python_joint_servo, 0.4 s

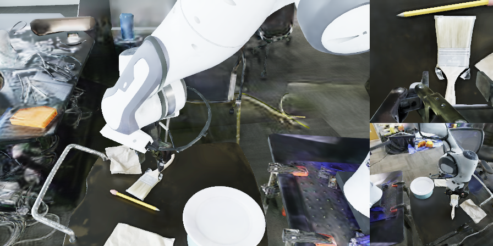R joints 33 50 -44 -115 54 140 70, 553 -127 72, -3 0 -100, 88 -47 -3, 67. Camera 406 464 633, 7 -82 -57, -100 -8 0
arm.servo_j([0.575, 0.874, -0.767, -2.014, 0.948, 2.438, 1.220])
arm.gripper.move(0.067)

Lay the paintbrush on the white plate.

arm.servo_j([0.549, 0.885, -0.738, -2.006, 0.991, 2.481, 1.170])
arm.gripper.move(0.068)
